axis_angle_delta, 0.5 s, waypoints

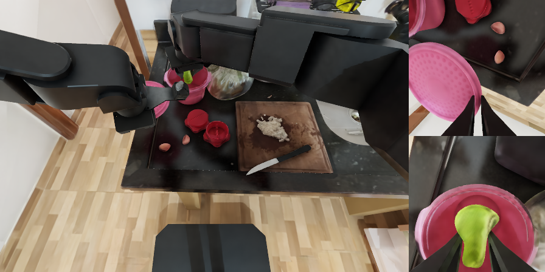R 668 83 87, 22 10 -97, 35 -94 -1, 32. L 459 165 145, 30 7 -95, -92 -25 -31, 8. Base. Camera 217 26 479, 50 1 -86, 0 -100 -1

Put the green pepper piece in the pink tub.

right position: -0.1 0.0 -3.5; rotation: 0.28 0.83 -0.49 0.6; gripper: 2.7
left position: 0.0 0.0 0.0; rotation: -0.49 0.71 0.51 0.1; gripper: 0.0
base: 0.0 0.0 0.0
